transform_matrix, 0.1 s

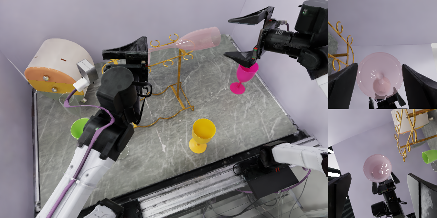R 298 -185 443, 79 56 -25, -34 5 -94, 91. L 314 76 456, 97 -24 0, -2 -8 100, 69. Camera -85 147 833, 49 -16 -86, -32 -95 0
right matrix: 0.516 -0.336 0.788 0.298 -0.824 0.055 0.563 -0.185 -0.233 -0.940 -0.249 0.443; gripper: 0.091
left matrix: 0.235 -0.023 0.972 0.314 0.968 -0.082 -0.236 0.076 0.086 0.996 0.003 0.456; gripper: 0.069

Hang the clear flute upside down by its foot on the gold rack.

right matrix: 0.490 -0.359 0.794 0.298 -0.852 -0.003 0.524 -0.209 -0.186 -0.934 -0.307 0.428; gripper: 0.092
left matrix: 0.214 -0.045 0.976 0.350 0.951 -0.217 -0.218 0.074 0.222 0.975 -0.003 0.465; gripper: 0.028
